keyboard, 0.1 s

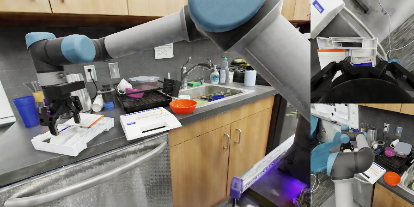R -332 211 477, 0 100 0, -31 0 -95, 85. Camera 287, -3 30 95, 100 9 0

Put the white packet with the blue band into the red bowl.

> f1
